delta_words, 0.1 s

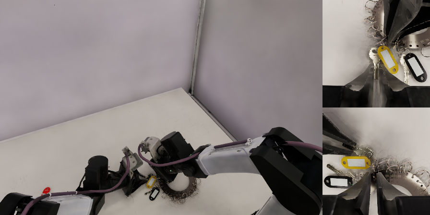R -5 683 403, -57 74 35, 51 -2 86, 11. L -62 691 393, 81 33 49, 53 -2 -85, 6. Camera 714, 0 66 75, 100 0 0

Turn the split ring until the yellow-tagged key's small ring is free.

R left 6 up 4 away 5 tipaway 2 tipleft 6 L right 0 close 6
